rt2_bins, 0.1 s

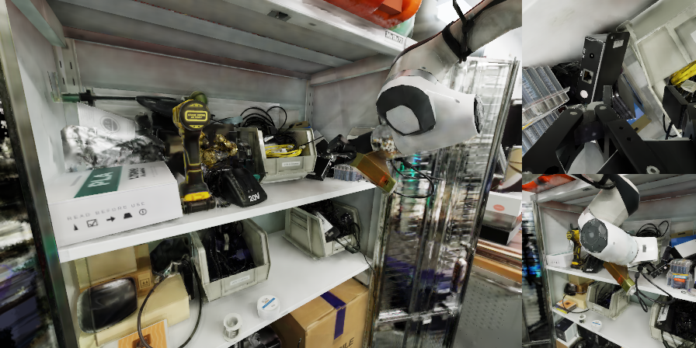R 742 -110 404, 94 2 -33, 17 83 53, 50. Camera 265 396 490, 86 -46 -21, -47 -88 1

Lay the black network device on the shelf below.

0 135 124 120 134 127 122 110
